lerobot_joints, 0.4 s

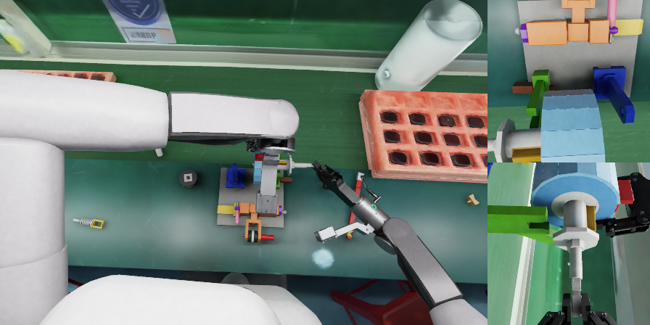R joints -32 58 -5 -99 -58 -27 -36, 373 -222 172, 71 70 0, 0 0 100, 10. L joints -111 1 116 -89 -4 -5 -65, 403 -78 207, 26 -1 -96, 2 100 0, 52. Camera 142 -32 841, 33 1 -94, 4 -100 0
{"right_j1.pos": -32.2, "right_j2.pos": 58.0, "right_j3.pos": -5.4, "right_j4.pos": -99.0, "right_j5.pos": -58.4, "right_j6.pos": -26.8, "right_j7.pos": -35.9, "right_grip.pos": 14, "left_j1.pos": -110.5, "left_j2.pos": 1.1, "left_j3.pos": 115.8, "left_j4.pos": -89.3, "left_j5.pos": -4.0, "left_j6.pos": -5.5, "left_j7.pos": -64.7, "left_grip.pos": 74}

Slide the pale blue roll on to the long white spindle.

{"right_j1.pos": -32.0, "right_j2.pos": 57.6, "right_j3.pos": -5.8, "right_j4.pos": -99.7, "right_j5.pos": -58.5, "right_j6.pos": -26.3, "right_j7.pos": -35.1, "right_grip.pos": 0, "left_j1.pos": -111.4, "left_j2.pos": 0.6, "left_j3.pos": 116.8, "left_j4.pos": -89.3, "left_j5.pos": -5.1, "left_j6.pos": -5.5, "left_j7.pos": -63.6, "left_grip.pos": 52}
